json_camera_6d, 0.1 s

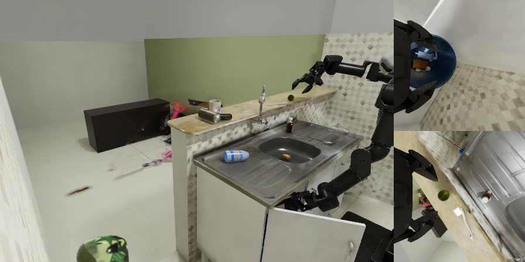R 793 -310 1828, -37 60 70, -93 -26 -27, 92. L 429 486 1359, -71 46 53, 31 -48 82, 92. Camera 1346, 0 -93 -36
{"right": {"position": [0.793, -0.310, 1.828], "rotation": [-0.016, 0.755, -0.655, -0.927, -0.257, -0.274], "gripper": 0.092}, "left": {"position": [0.429, 0.486, 1.359], "rotation": [-0.632, -0.750, -0.195, 0.309, -0.475, 0.824], "gripper": 0.092}}

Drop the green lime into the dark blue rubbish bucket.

{"right": {"position": [0.789, -0.296, 1.853], "rotation": [-0.016, 0.755, -0.655, -0.927, -0.257, -0.274], "gripper": 0.085}, "left": {"position": [0.429, 0.486, 1.359], "rotation": [-0.631, -0.751, -0.196, 0.311, -0.476, 0.823], "gripper": 0.092}}
